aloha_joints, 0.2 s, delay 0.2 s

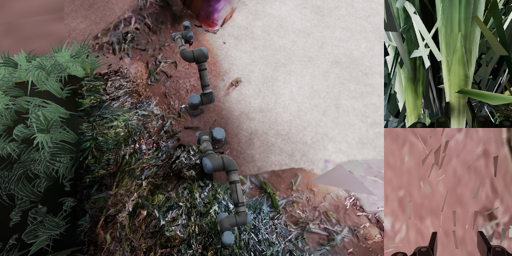R joints -197 -138 -57 -76 90 -164, -351 -933 152, 0 1 -100, 84 -54 0, 51. L joints -24 -139 -42 -73 92 -5, 468 973 282, 8 27 -96, 95 -32 -1, 22. Camera 555 643 1993, -20 -33 -92, -85 52 0
[-0.415, -2.421, -0.727, -1.274, 1.601, -0.087, 0.25, -3.434, -2.405, -0.990, -1.323, 1.567, -2.860, 0.59]

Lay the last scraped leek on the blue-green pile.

[-0.414, -2.442, -0.720, -1.266, 1.597, -0.087, 0.58, -3.434, -2.405, -0.990, -1.323, 1.567, -2.860, 0.58]
